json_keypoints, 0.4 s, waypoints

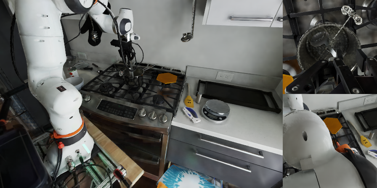R 554 235 241, -1 8 -100, -23 97 8, 30. Camera -77 -520 656, 58 56 -59, 68 -73 -2
{"arm": {"points": [555.5, 224.7, 360.5, 559.8, 210.2, 238.8, 548.3, 259.0, 243.0]}}

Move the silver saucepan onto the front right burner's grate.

{"arm": {"points": [617.1, 135.1, 344.5, 617.3, 130.7, 221.5, 606.9, 183.9, 232.0]}}
